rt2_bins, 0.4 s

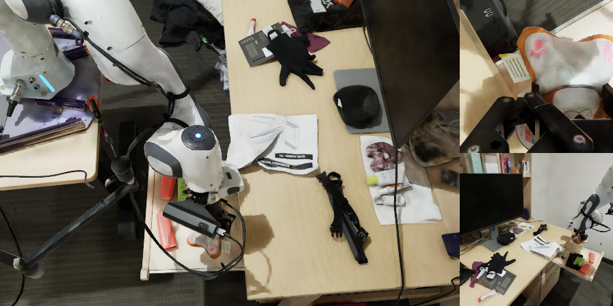R 440 -531 40, 0 -30 -95, -83 53 -17, 62. Camera 460 -835 1071, 5 46 -89, 99 -11 -1

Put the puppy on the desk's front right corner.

0 129 127 129 128 128 128 193
